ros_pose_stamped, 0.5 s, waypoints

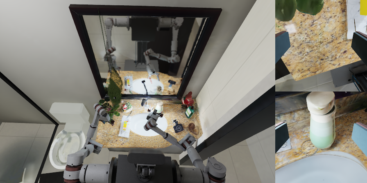R 573 -133 161, 78 -34 -53, -40 -91 -1, 78. L 427 304 121, -3 -14 -99, -25 -96 14, 77. Camera -84 33 1395, 57 2 -82, 4 -100 1
right_pose: {position: {x: 0.5734, y: -0.1325, z: 0.1611}, orientation: {x: 0.855, y: -0.182, z: 0.476, w: 0.098}}
right_gripper: {position: 0.0781}
left_pose: {position: {x: 0.4274, y: 0.3038, z: 0.1215}, orientation: {x: 0.989, y: -0.129, z: -0.007, w: 0.070}}
left_gripper: {position: 0.0772}

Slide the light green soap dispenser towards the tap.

finished: true
